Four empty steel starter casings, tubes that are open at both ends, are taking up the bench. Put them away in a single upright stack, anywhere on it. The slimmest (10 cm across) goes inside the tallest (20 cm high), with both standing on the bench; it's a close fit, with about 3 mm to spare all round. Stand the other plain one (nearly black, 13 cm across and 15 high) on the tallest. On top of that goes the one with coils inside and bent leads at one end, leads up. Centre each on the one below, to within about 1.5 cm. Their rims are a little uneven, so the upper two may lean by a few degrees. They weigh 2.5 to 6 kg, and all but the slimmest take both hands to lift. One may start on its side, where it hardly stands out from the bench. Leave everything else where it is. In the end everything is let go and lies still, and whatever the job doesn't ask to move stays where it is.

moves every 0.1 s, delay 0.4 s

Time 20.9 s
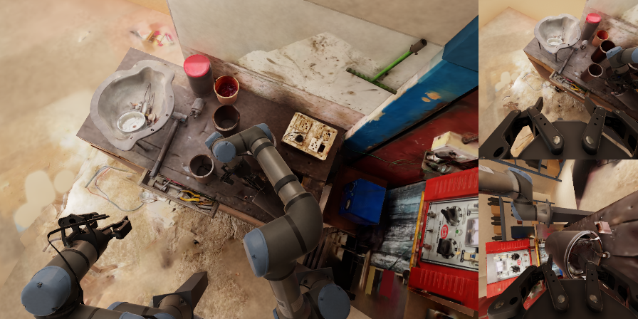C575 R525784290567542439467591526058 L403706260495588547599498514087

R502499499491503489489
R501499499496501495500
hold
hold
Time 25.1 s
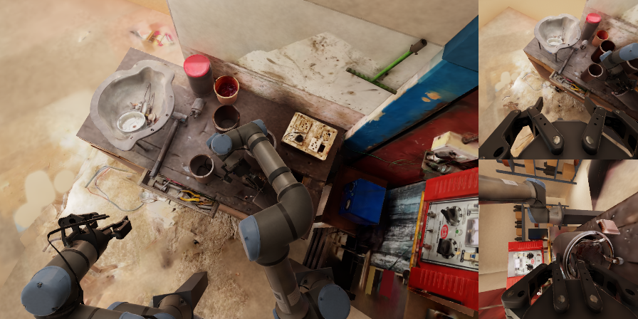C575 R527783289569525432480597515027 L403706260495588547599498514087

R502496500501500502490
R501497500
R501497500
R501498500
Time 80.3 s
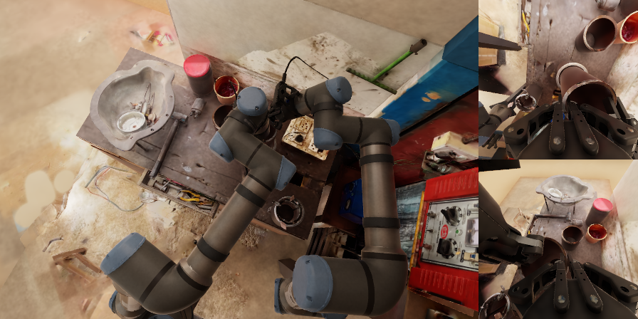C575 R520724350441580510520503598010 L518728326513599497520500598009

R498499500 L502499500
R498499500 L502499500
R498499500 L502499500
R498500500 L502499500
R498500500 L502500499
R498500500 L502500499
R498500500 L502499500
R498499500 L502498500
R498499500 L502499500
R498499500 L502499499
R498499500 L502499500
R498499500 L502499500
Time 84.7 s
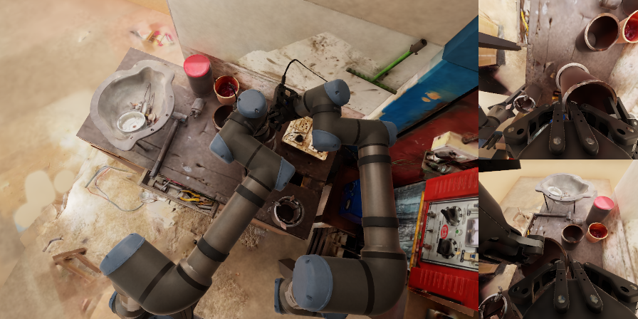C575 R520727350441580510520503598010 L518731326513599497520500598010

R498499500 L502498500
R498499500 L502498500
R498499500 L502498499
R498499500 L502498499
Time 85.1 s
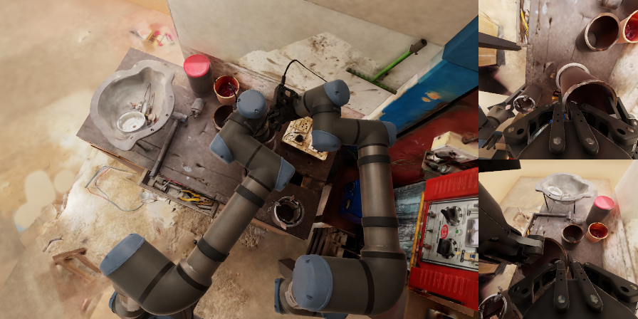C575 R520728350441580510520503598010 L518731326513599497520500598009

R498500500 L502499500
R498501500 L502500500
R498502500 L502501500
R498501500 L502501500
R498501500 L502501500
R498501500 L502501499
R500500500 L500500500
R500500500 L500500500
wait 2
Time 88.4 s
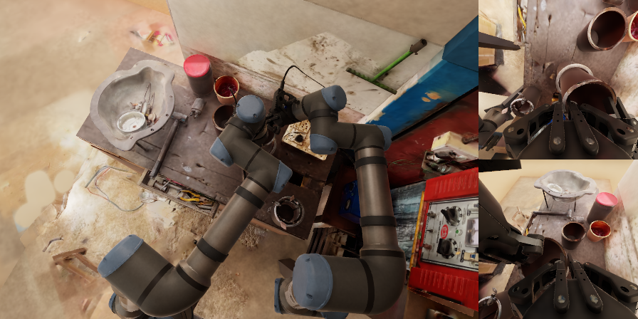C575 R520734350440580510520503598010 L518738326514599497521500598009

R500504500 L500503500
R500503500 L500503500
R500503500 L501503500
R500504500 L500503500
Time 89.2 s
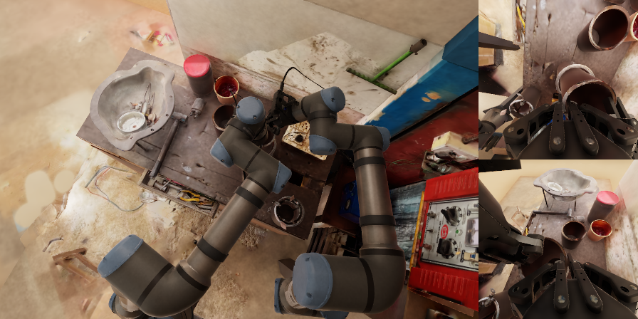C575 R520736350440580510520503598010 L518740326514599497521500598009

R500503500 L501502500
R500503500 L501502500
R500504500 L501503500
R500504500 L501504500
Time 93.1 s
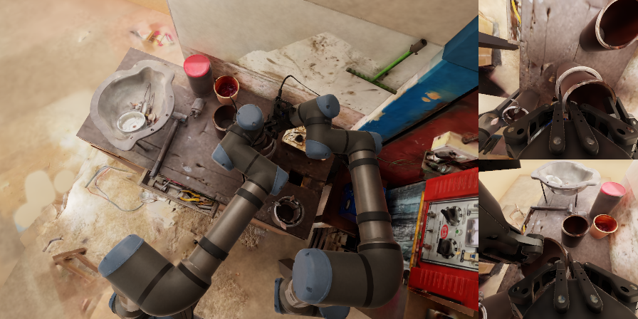C575 R520747350440580510520503598010 L518751326514599497520500598009

R500505500 L500505500
R500505500 L500504500
R500503500 L500503500
R500503500 L500503500
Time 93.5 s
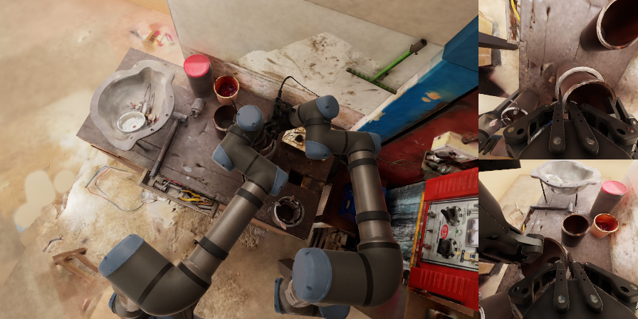C575 R520749350440580510520503598010 L518753326514599497520500598009

R500503500 L500503500
R500504500 L500503500
R500504500 L500503500
R500504500 L500503500
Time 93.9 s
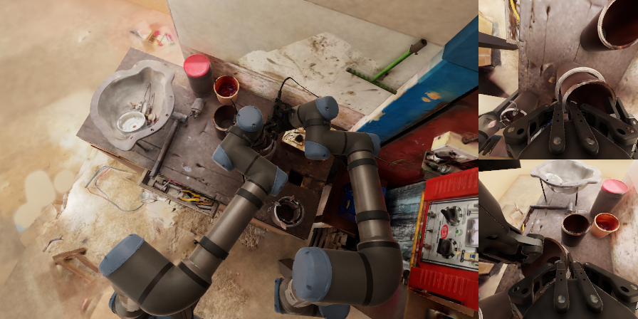C575 R520750350440580510520503598010 L518754326514599497520500598009

R500504500 L500503500
R500502500 L500502500
R500503500 L500503500
R500503500 L501503500
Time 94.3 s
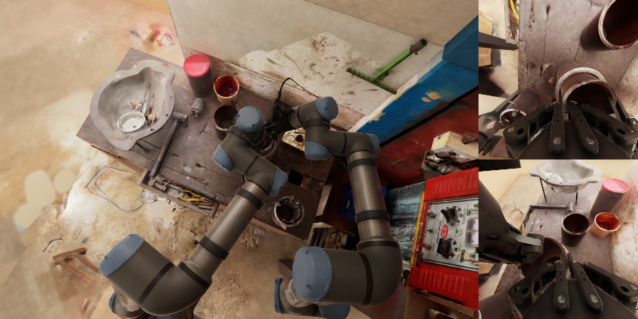C575 R520751350440580510520503598010 L518755326514599497520500598009

R500504500 L501503500
R500502500 L500502500
R500503499 L500502500
R500503499 L500503500
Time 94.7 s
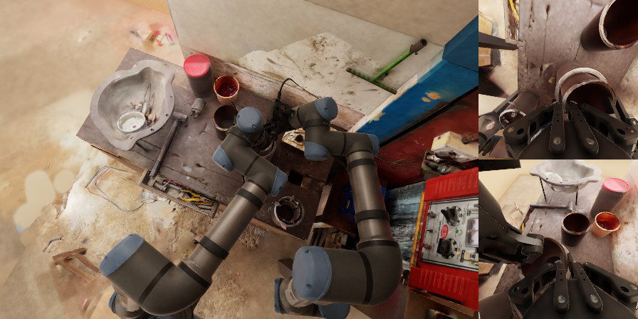C575 R520752350440580510520503598010 L518755326514599497520500598009

R500503499 L500503500
hold
hold
hold
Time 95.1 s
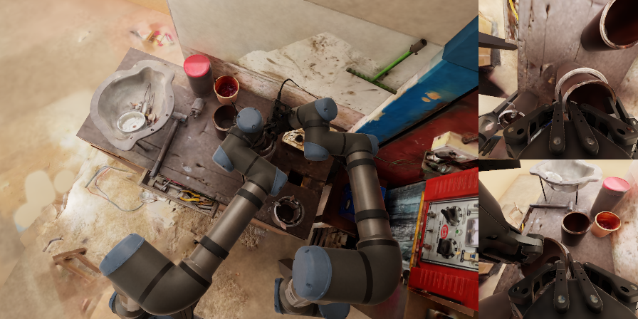C575 R520753350440580510520503598010 L518756326513599497520500598009

hold
R500502500 L501502500
R500503500 L501503500
R500504500 L501504500
R501504500 L501504500
R501503500 L501504500
R501503500 L501504500
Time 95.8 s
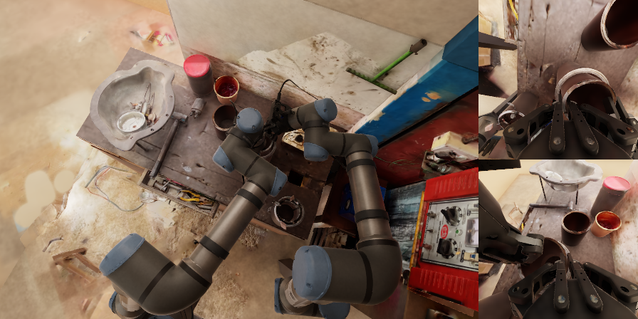C575 R520753350440580510520503598010 L518757326514599497520500598009

L501503500
L501503500500500501525
L501503500500500501525
L500503499500500501525
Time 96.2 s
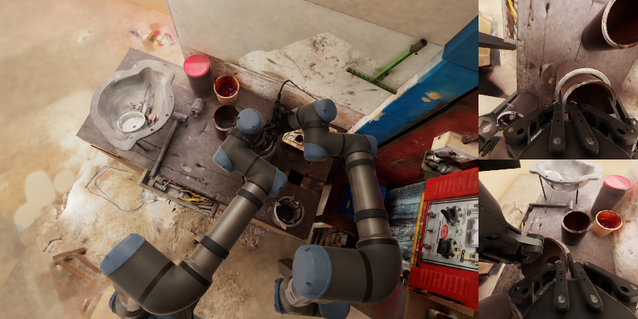C575 R520754350440580510520503598010 L518758326514599497521500598009

L498503499499500500516
L498502498
L499501498
L498501498
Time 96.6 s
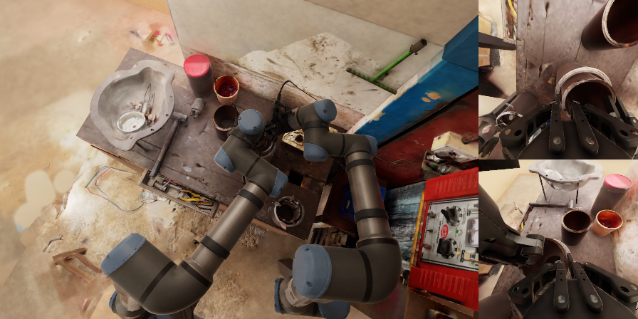C575 R520755350440580510520503598010 L518758326513599497521500598032

L498500497
L498499497
R500499499 L498500497
L498500497
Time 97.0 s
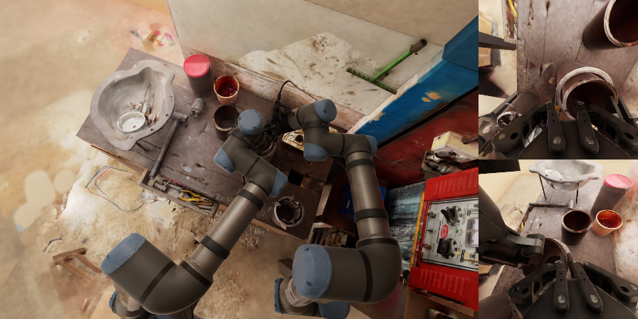C575 R520755350440580510520503598010 L518759325513599496521501598034

L498500497
L499500498
hold
hold
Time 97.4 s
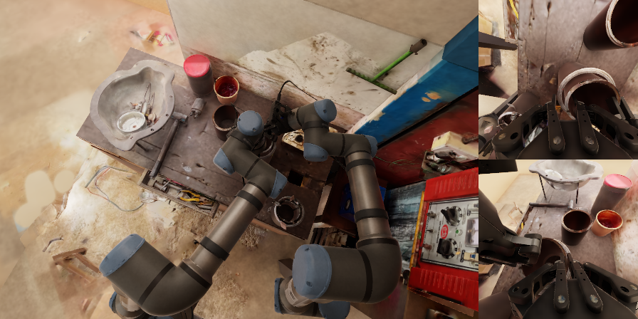C575 R520755349440580510520503598010 L518759324513599496521501598034

hold
hold
R500500500
R500501499 L499501500
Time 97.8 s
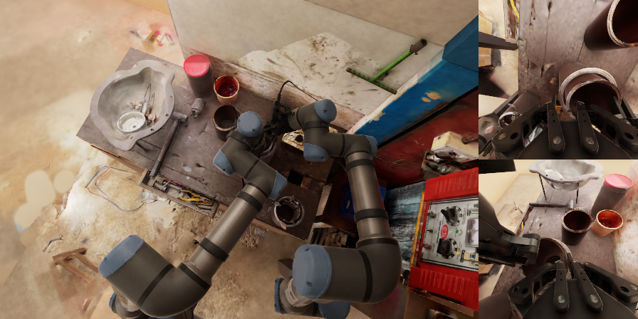C575 R520755349440580510520503598010 L518759324513599496521501598034

R500502499 L499502500
R500502499 L499503500
R500502500 L499503500
R500502500 L499503500
R500502499 L499503500
R500503499 L499502500
R500503499 L499503500
R500503500 L500502501
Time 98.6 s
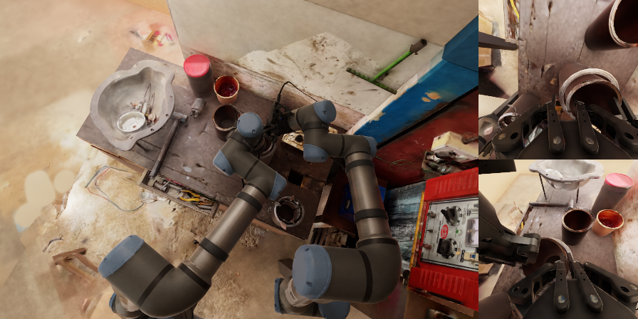C575 R520756349440580510520503598010 L517760323513599496521501598034

R500502500 L500502501
hold
hold
hold
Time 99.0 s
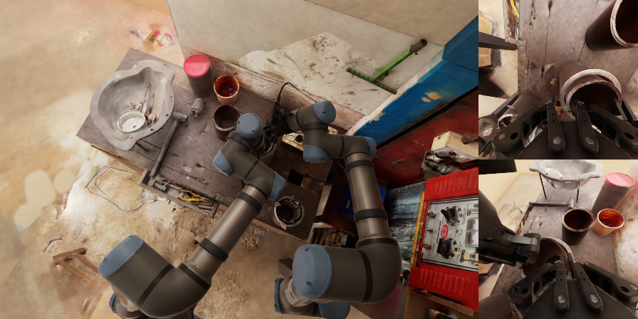C575 R520757349440580510520503598010 L517761323513599496521501598034

R500502500
L500502501
R500502500 L500503501500500500492
L500503501500500500492
L500501500500500500490
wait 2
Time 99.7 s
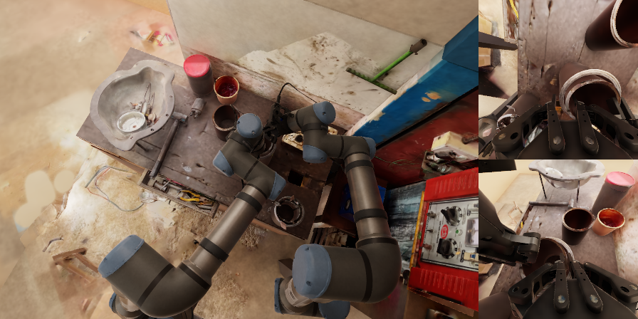C575 R520757349440580510520503598010 L517761324513599497521501598034

hold
hold
hold
hold
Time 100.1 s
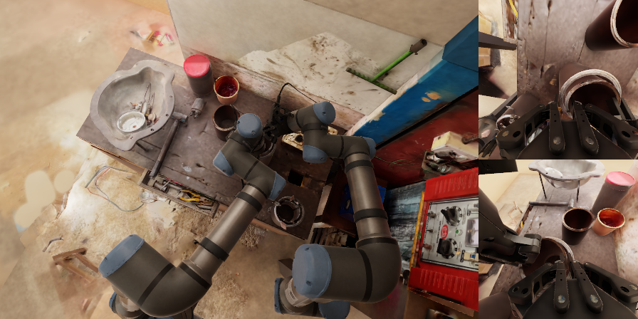C575 R520757349440580510520503598010 L517762324513599497521501598025

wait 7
L500500500500500500475
L500500500500500500475
L500500500500500500475
L500501499500500500479
L500501499500500500479
L500501499500500500479
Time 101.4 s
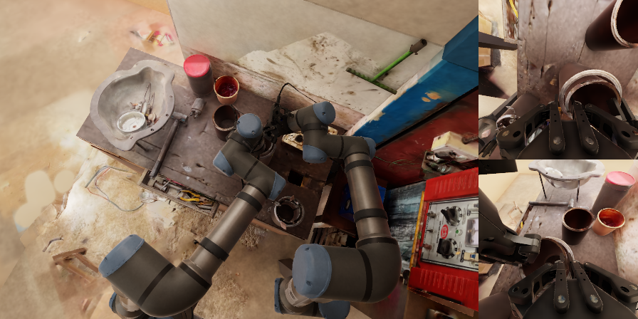C575 R520758349440580510520503598010 L517762324513599497521500598021

hold
hold
hold
hold
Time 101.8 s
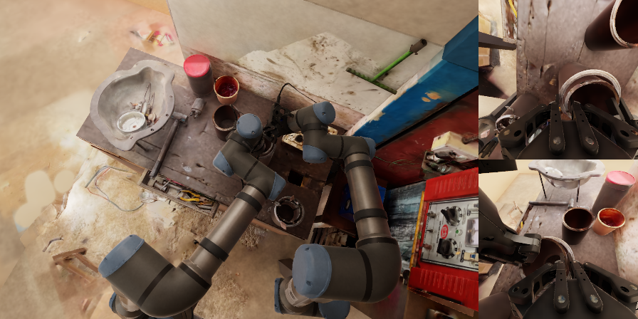C575 R520758349440580510520503598010 L517762324513599497521500598021

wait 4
R500501500
R500502499
R500502499500500500514
R500501499500500500514
R500500500500500500514
R500500500500500500506 L499500499500500500481
R500500500 L499500500500500500481
L499500500500500500481
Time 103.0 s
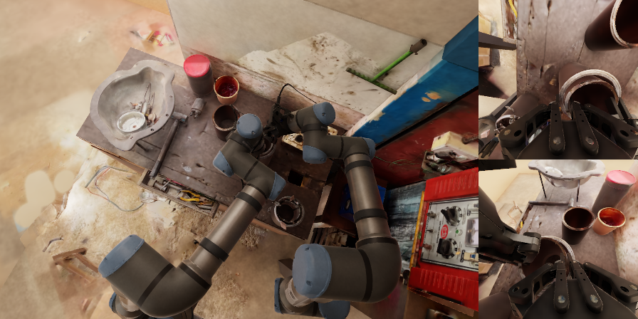C575 R520758349440579510520503598018 L518762324513599497521500598018

hold
hold
hold
R503498499
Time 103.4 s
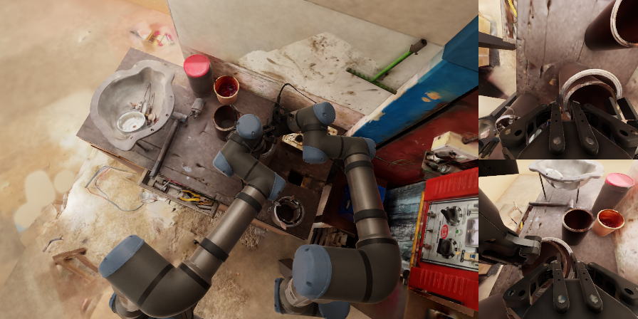C575 R520757349440579510520502598024 L518762324514599497521500598018

R505495499
R510488498
R513484498
R516479497
R517478498
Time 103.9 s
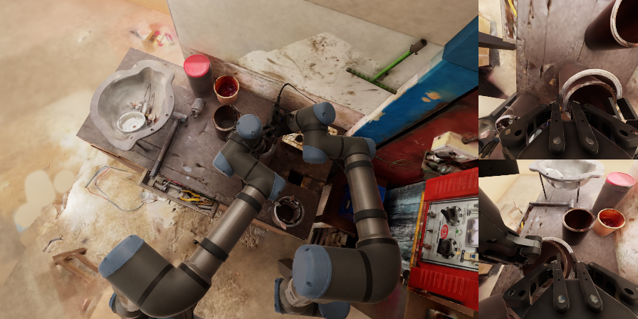C575 R520756349440579510520503598024 L518762324514599497521500598018

R511485498
R505494500
hold
hold
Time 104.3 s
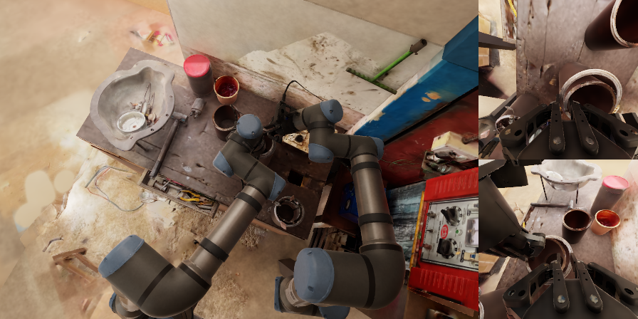C575 R525750347440579510520503598024 L518762324514599497521500598018

hold
L499501499
hold
L499502499
L499502499
L499503499
L499503499
L499503499
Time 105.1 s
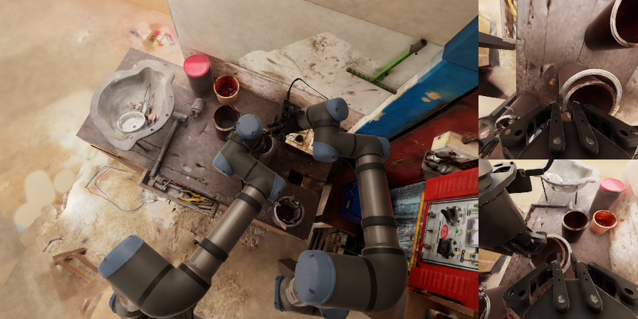C575 R527748348440579510520503598024 L518762324514599498521500598018

L499503499
L499504499
L499504499
L499504500
L499504500
L499504500
L499504499
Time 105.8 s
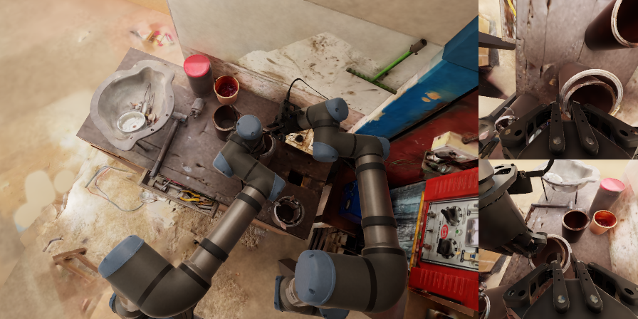C575 R527748348440579510520503598024 L518763324514599498521499598019

L499504500
L499504500
L499503500
L499503500
L499503500
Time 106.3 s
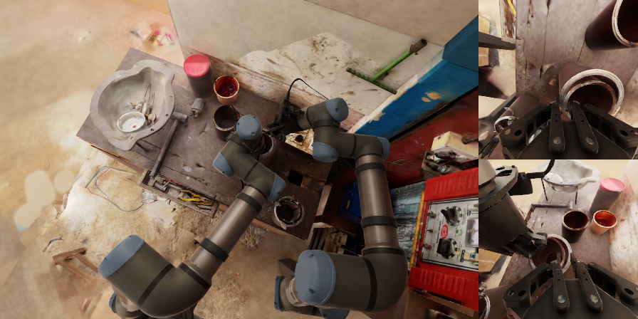C575 R527748348440579510520503598024 L518763324514599498521499598019

L499503500
L499503500
L499503500
L499503500
L499503500
L499504500
L500504500
L500505500
L500505500
L500504500
L499504500
L499505500
L499505500
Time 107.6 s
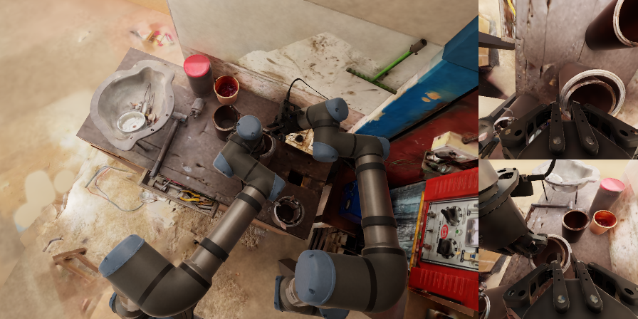C575 R527748348440579510520503598024 L518764324514599497521500598018

L499504500
L499504500
L499505500
L499505500
L499505500
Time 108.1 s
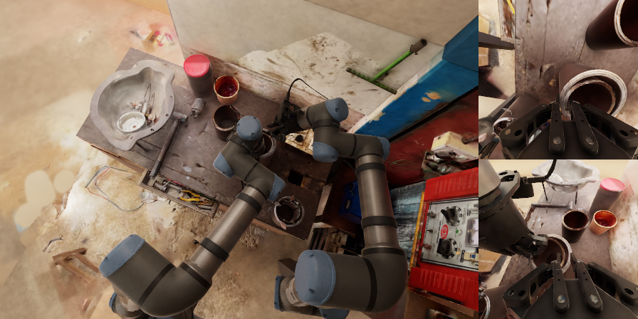C575 R527748348440579510520503598024 L518764324514599498521500598018

L499504500
L499505500
L499504500
L499505500
L499505500
